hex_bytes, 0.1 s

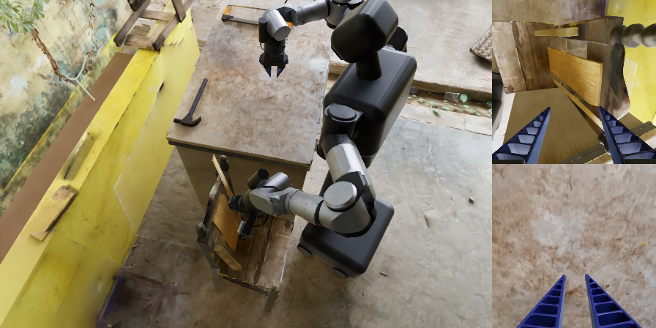R 87 1138 1087, 0 100 9, 100 0 -6, 29. L -63 1162 436, -38 92 8, -89 -38 23, 69. Camera 1204, -3 88 48, 100 4 0

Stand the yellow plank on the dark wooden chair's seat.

800800800800800800BB3800800800800800800535
